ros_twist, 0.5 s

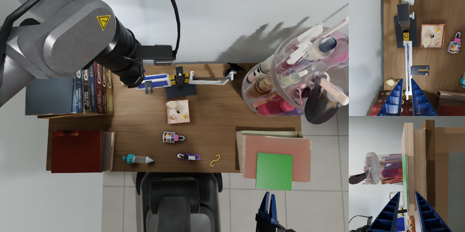R 54 -343 63, 96 -25 -12, -11 4 -99, 29. L 489 73 214, 2 -15 -99, -100 -5 -1, 15. Camera 319 -39 700, 7 4 -100, -5 -100 -5

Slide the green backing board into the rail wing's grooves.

right_twist: {linear: {x: 0.016, y: -0.002, z: 0.000}, angular: {x: 0.00, y: 0.00, z: 0.00}}
right_gripper: {position: 0.028}
left_twist: {linear: {x: 0.000, y: 0.000, z: 0.000}, angular: {x: 0.00, y: 0.00, z: 0.00}}
left_gripper: {position: 0.014}
